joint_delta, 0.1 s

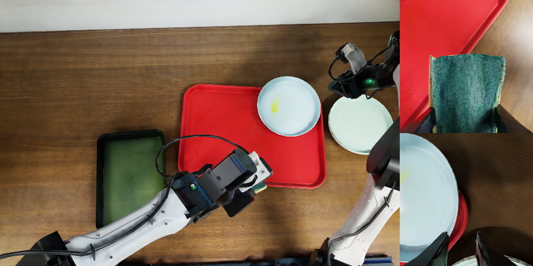R joints -23 131 112 -63 -30 -49, 474 -355 98, 31 41 -86, 55 -81 -20, 23. L joints -57 85 56 -27 6 0, 193 -76 133, 21 -53 -83, -85 -51 11, 39. Camera 36 37 898, 36 -2 -93, -4 -100 0

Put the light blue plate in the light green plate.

R512506493513496516499 L500500500500500500489
